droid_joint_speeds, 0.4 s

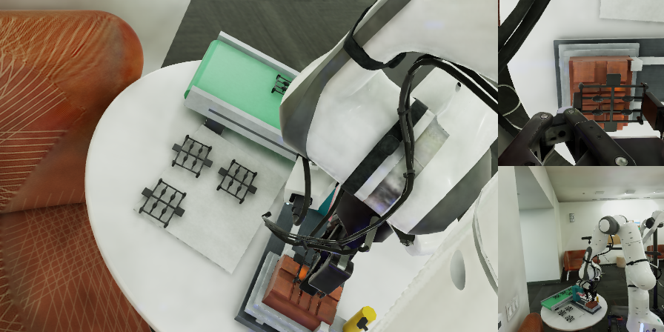R joints 0 11 -40 -153 15 161 75, 302 -285 94, 0 -1 -100, 77 -64 0, 62. Camera 0 197 702, 52 -50 -69, -30 -86 40

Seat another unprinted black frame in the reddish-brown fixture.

[-0.13, 0.11, 0.14, 0.02, 0.21, 0.06, -0.18, 0.76]
